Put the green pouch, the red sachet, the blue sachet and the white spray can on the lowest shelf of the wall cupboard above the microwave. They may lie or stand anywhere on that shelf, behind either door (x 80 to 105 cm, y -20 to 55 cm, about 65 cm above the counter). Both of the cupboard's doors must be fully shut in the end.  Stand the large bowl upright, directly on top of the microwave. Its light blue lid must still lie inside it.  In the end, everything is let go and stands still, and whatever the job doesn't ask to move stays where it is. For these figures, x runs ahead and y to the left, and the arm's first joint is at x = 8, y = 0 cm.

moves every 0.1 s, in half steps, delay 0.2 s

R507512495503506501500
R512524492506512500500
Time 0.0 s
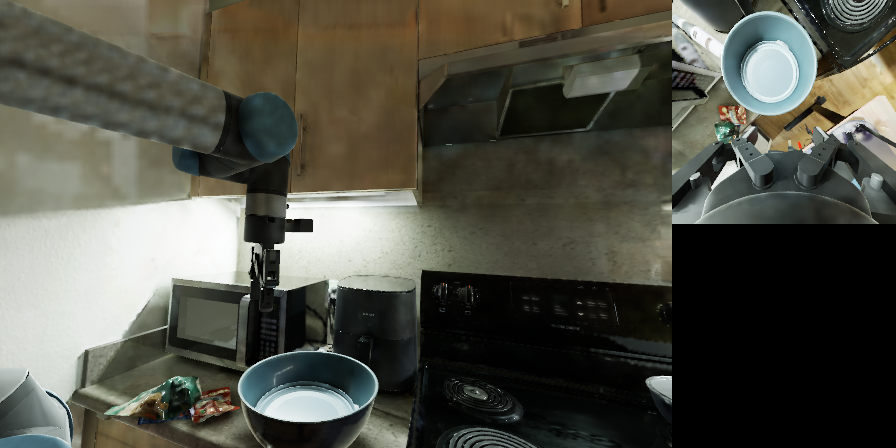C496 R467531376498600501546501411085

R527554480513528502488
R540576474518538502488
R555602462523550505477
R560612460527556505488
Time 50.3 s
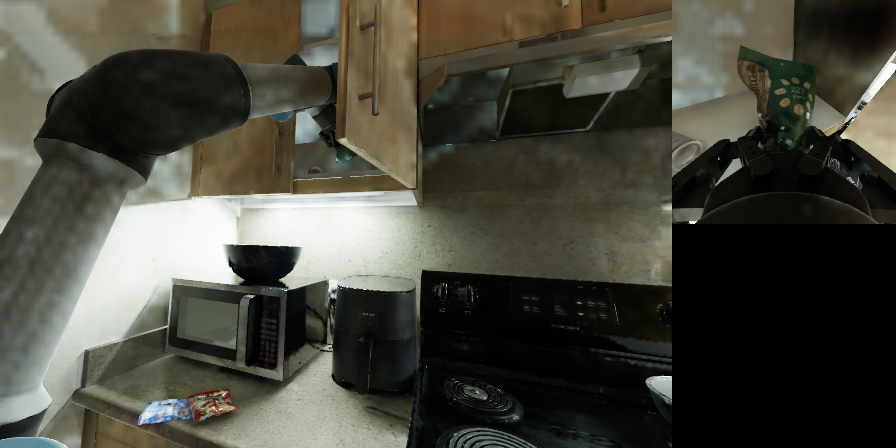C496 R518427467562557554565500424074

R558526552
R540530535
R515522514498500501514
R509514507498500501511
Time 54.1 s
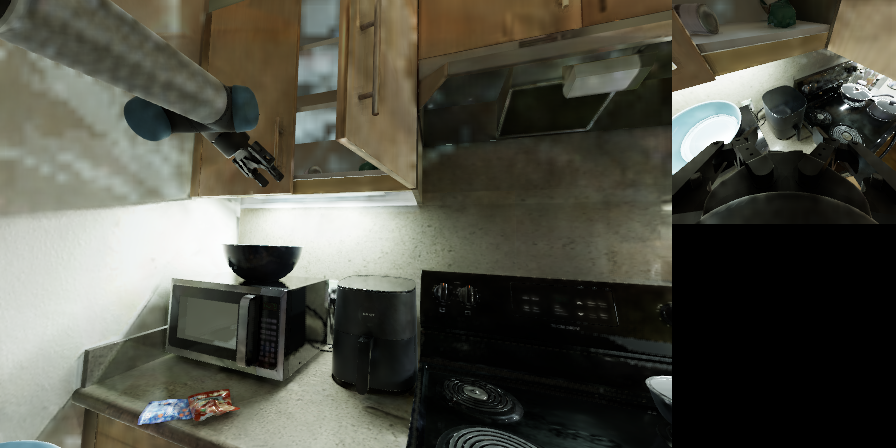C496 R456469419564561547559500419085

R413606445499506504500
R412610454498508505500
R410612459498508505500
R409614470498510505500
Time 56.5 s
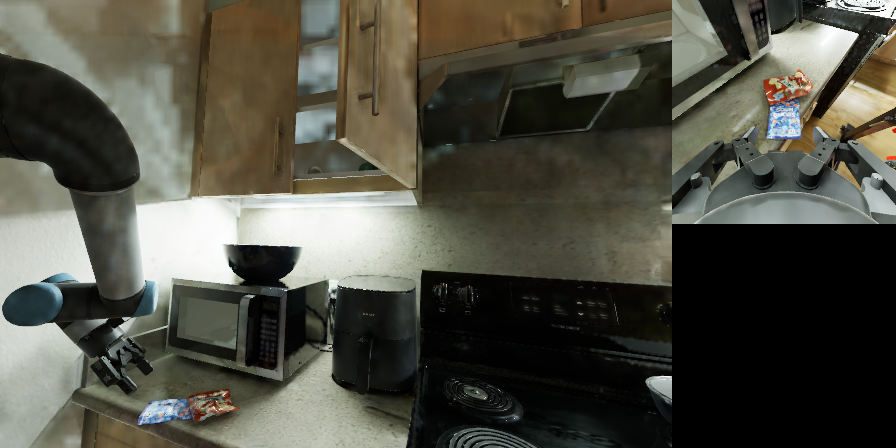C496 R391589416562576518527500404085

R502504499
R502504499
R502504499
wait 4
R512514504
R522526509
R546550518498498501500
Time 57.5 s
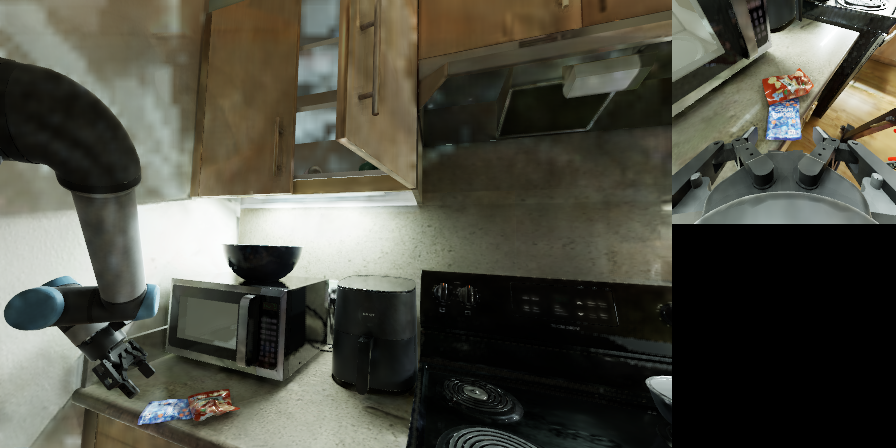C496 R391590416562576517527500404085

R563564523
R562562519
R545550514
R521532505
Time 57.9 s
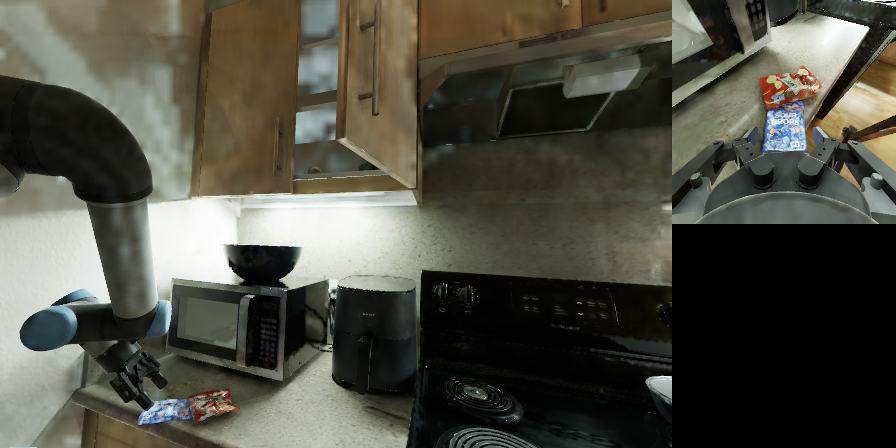C496 R401600420562577517527500404085

R510524503
R500510500500500500490
R500504500500500500490
R500500500500500500491
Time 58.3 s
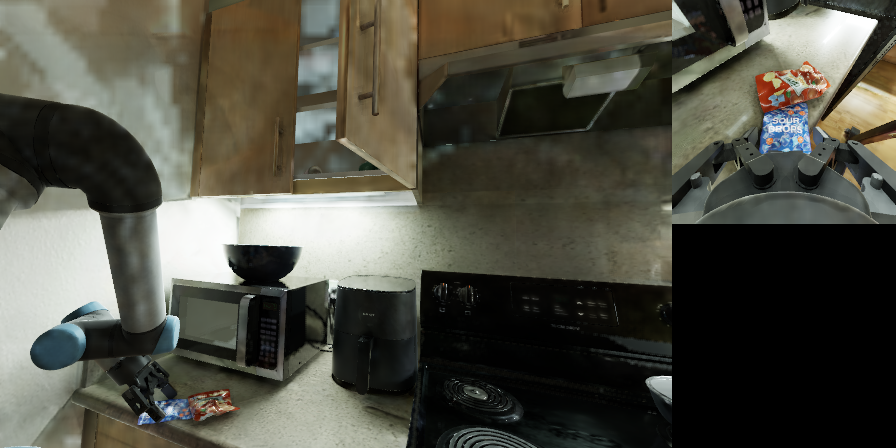C496 R404605421562577517527499404084

hold
hold
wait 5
R499498498500500500460
R499496498500500500460
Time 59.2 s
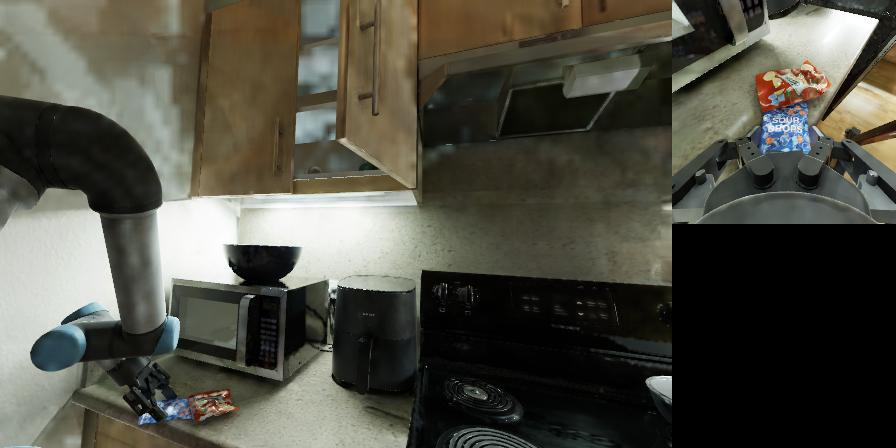C496 R404605421562577517527500404075

R499498498500500500460
R500496500500500500460
R500498500500500500460
R500498500500500500460
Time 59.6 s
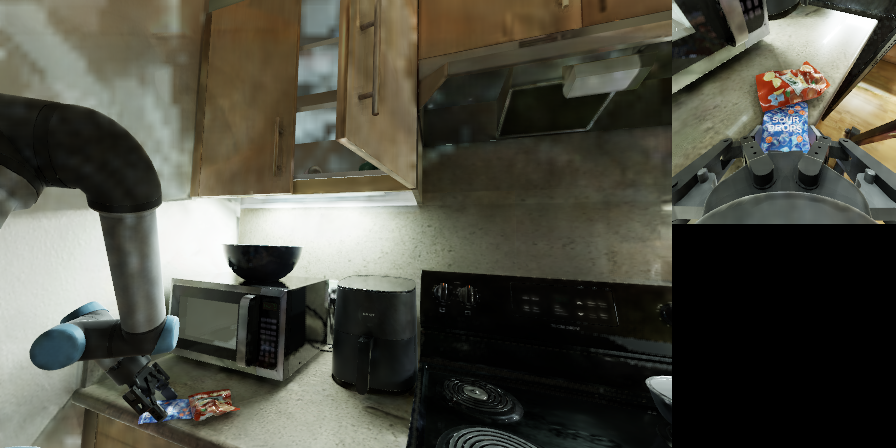C496 R404604421562576518527500404070

R485496499
R470492493
R465470495
R468448500
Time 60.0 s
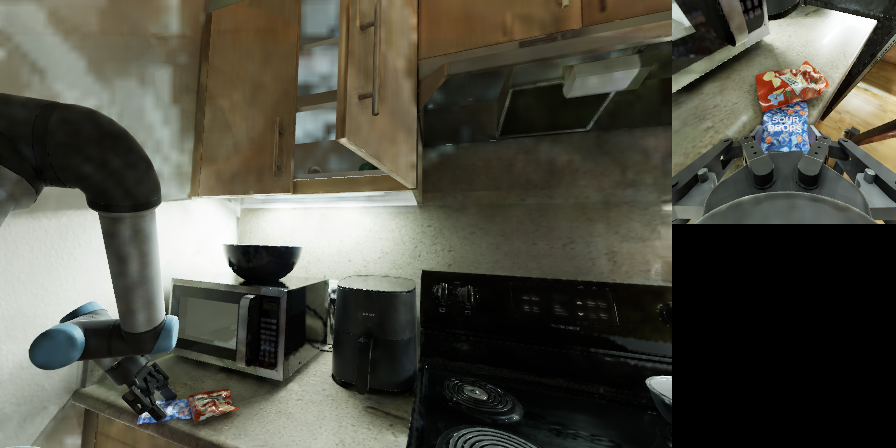C496 R402604420562576517527499404069

R481418511
R489400517
R496410518
R497432516
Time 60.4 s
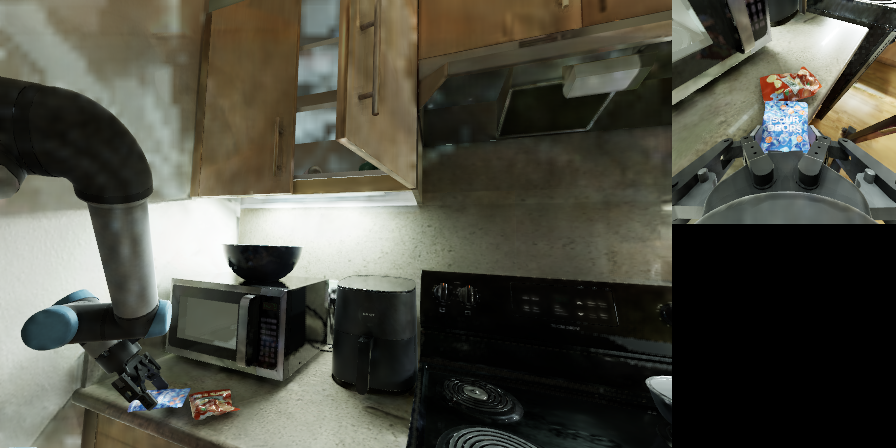C496 R398593420562576517527499404069

R498466511
R498480507
R498492505
R498492505
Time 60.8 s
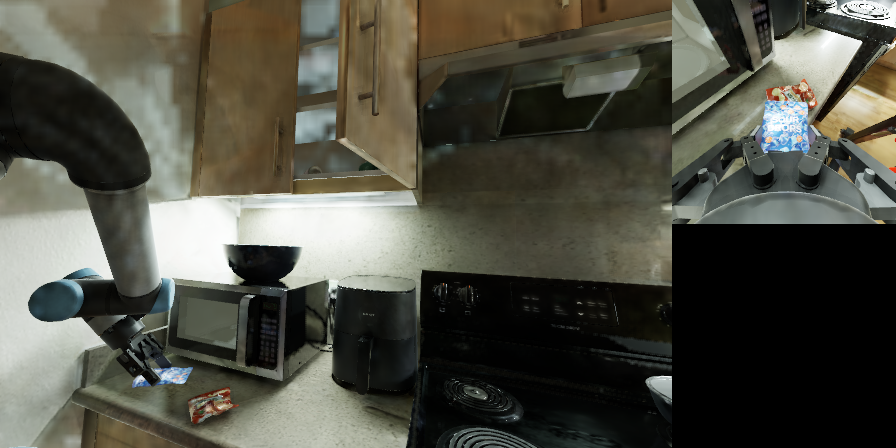C496 R398585421562576517527499404069

R498492505
R498492505
R499494503
R499496503
hold
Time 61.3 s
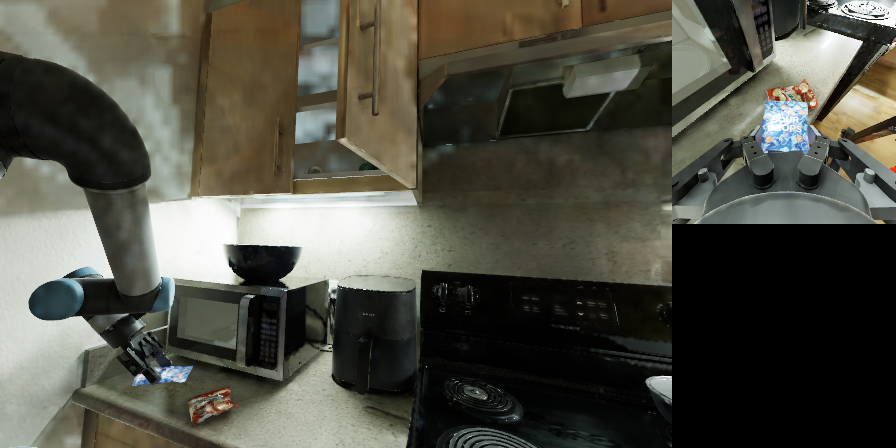C496 R398584422562577517527499404069

hold
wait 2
R506486498500498500490
R511472496501496497490
R528438490502490495490
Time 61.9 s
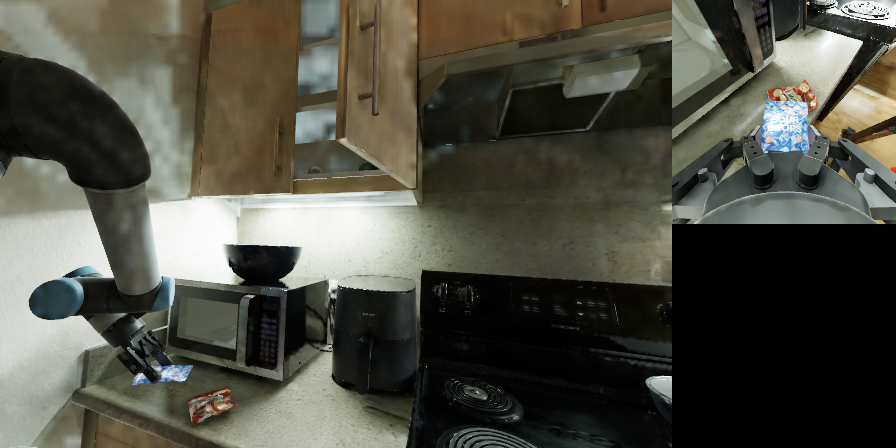C496 R398584422562577518528500404069

R540416486504486492490
R551386482506480492490
R555376481505480490490
R559368480505478490490
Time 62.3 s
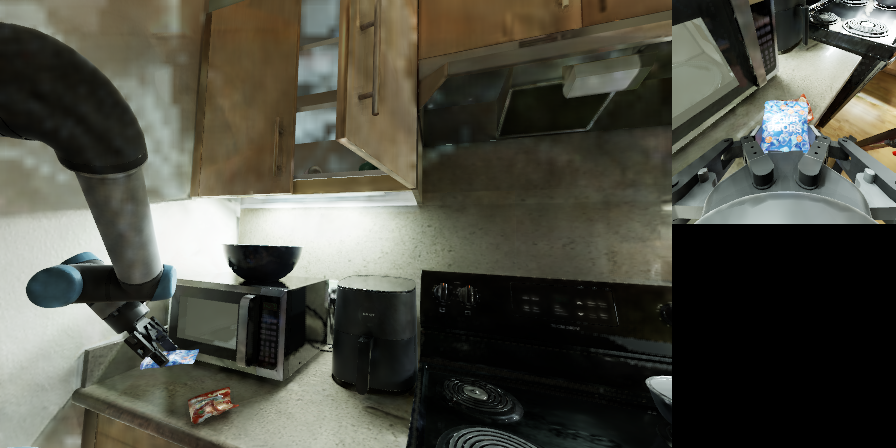C496 R404569420563574525536501407069

R559368482504478488490
R559368482507478489490
R560368479507478489490
R561370481507478489490
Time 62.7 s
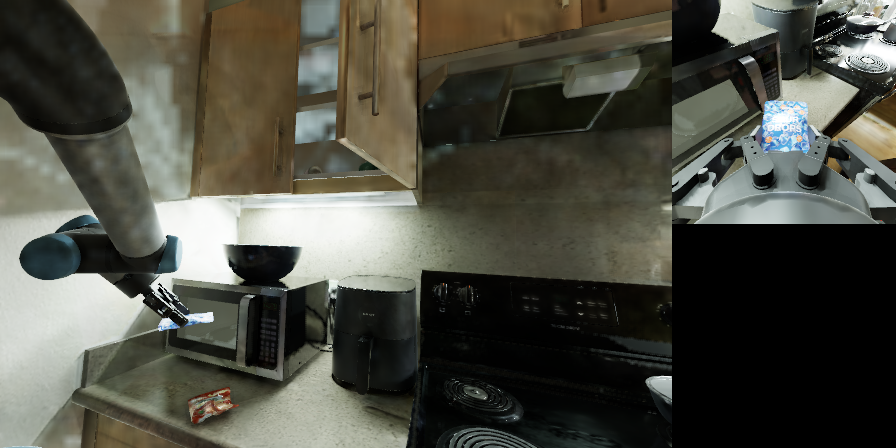C496 R414544417564568537549502413069

R561370485504478488490
R561370494505480490490
R563370499505480490490
R566370507507480491490
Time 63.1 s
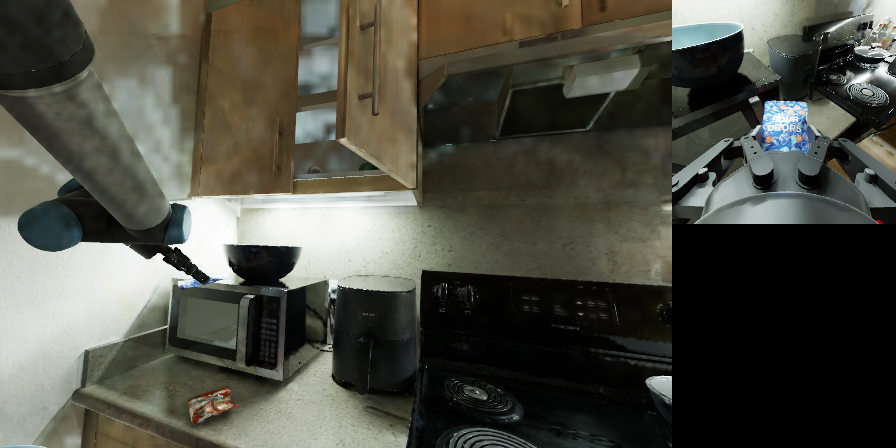C496 R425519414562562548561501420069

R565370511507480491490
R568370519508482493490
R567372523506482492490
R570374531506482494490
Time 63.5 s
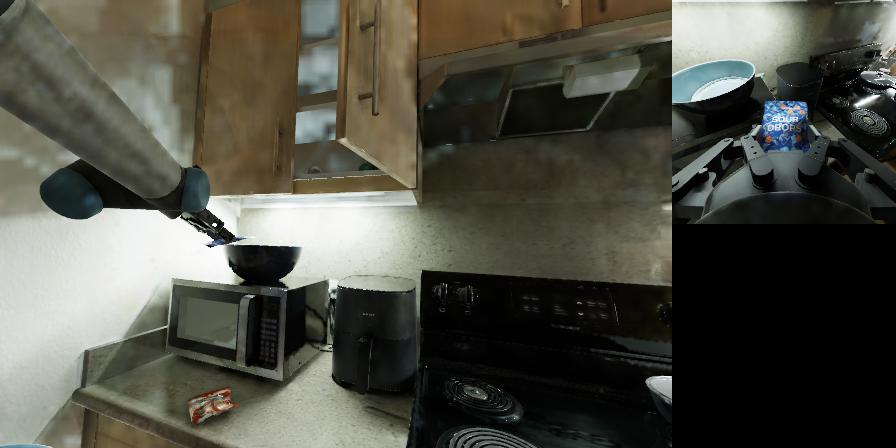C496 R437495416559556558570501429068

R569374535506482494490
R572376543509484495490
R573378545508484493490
R574382549506486494490
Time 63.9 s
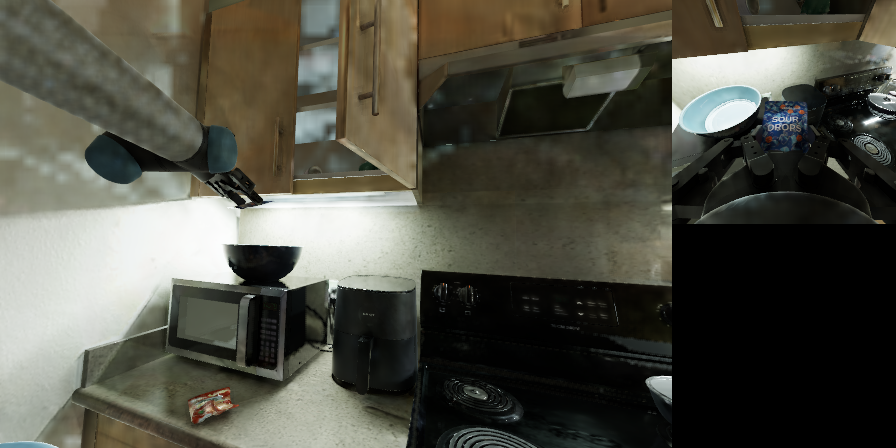C496 R450472422554551567578501437069

R572382549506484494490
R571384552507486495490
R573384551507484495490
R577394564505486496490
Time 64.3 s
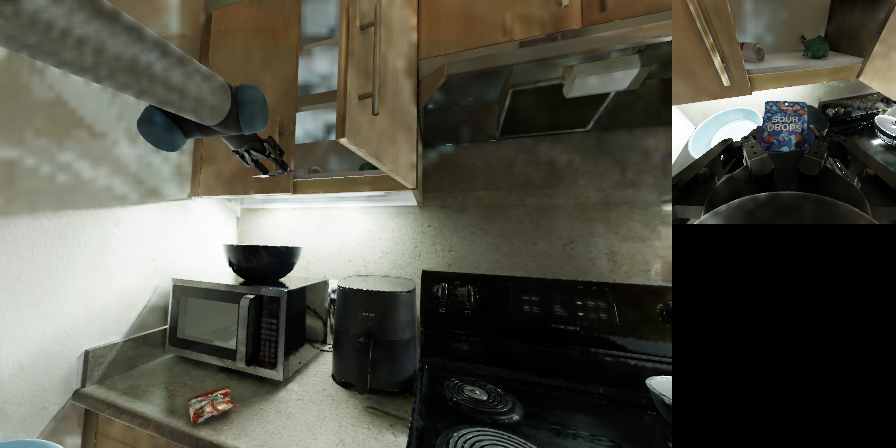C496 R463449431549546575584501445068

R580404574504486494490
R582430597503490497490
R580452610501492497490
R577484626
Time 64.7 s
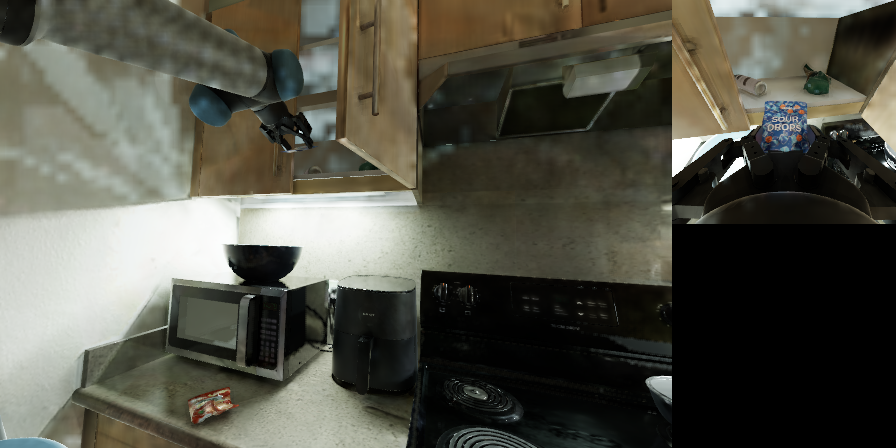C496 R477430443543541580588500452068

R574500629
R573514631
R571516632
R572520634
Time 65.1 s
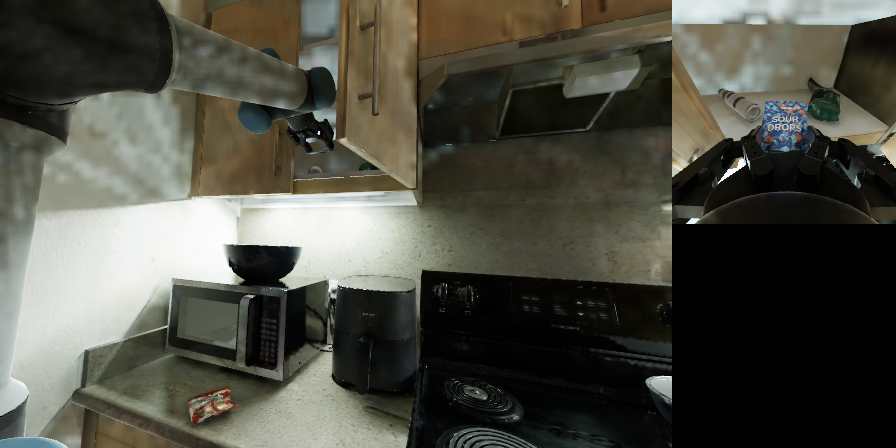C496 R490428466542541581589500454068

R572520634
R571520632
R569522633
R558524613
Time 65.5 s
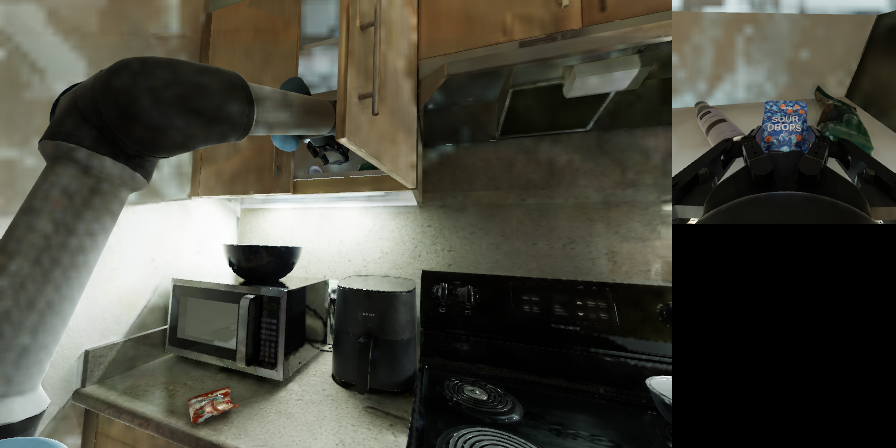C496 R503430490542541581589500454068

R549526593
R532528561
R521532543
R512524521500500500516
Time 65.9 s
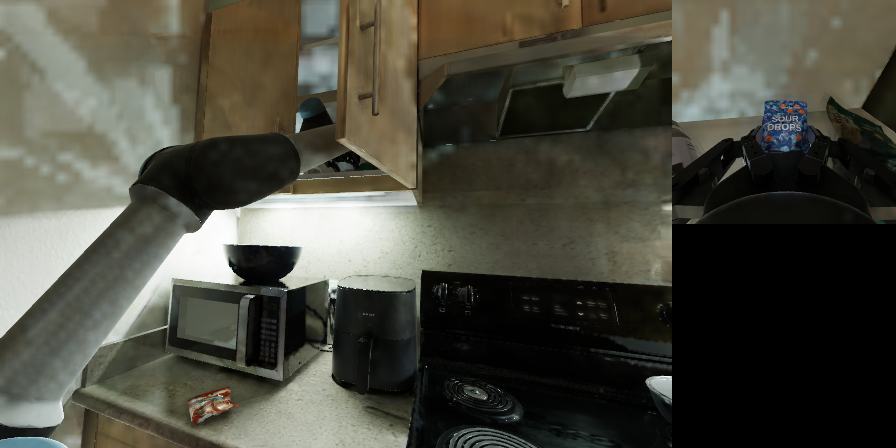C496 R512432508542541581589500454068

R506516511500500500516
R502508506500500500516
R501508504498500501512
R501506504
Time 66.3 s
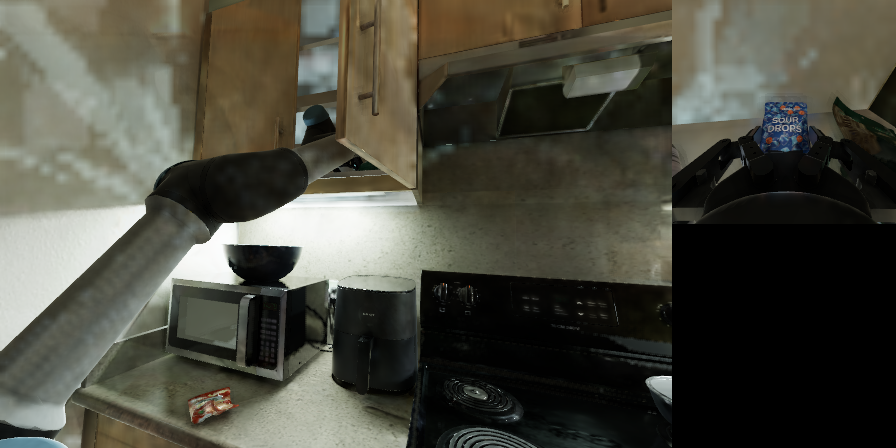C496 R513435510542541581589500454084

R503508503
R501506504
R501504502
R501504502
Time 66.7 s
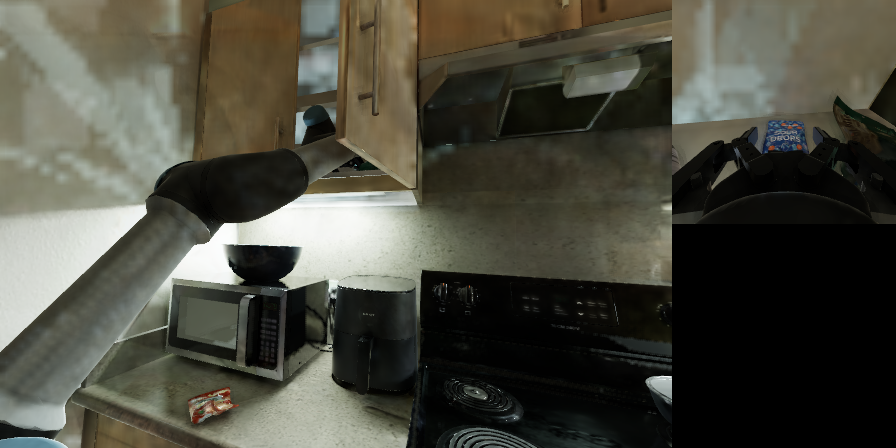C496 R513435510542541581589500454085

hold
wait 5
R496498489
R491494480
R475484452
